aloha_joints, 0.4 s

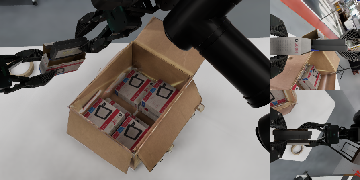R joints -72 -22 51 -79 -7 22 73, 576 62 339, 9 74 -67, 90 23 37, 22. L joints -55 55 -60 -79 35 -8 -46, 590 161 240, 38 -83 -41, -90 -23 -37, 37. Camera 156 -13 838, 48 -7 -88, -14 -99 0
[-0.964, 0.952, -1.043, -1.383, 0.612, -0.147, -0.808, 0.39, -1.256, -0.384, 0.891, -1.378, -0.114, 0.376, 1.268, 0.23]

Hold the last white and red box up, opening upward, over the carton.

[-0.964, 0.952, -1.043, -1.383, 0.612, -0.147, -0.808, 0.21, -1.237, -0.348, 0.912, -1.313, -0.098, 0.330, 1.242, 0.06]
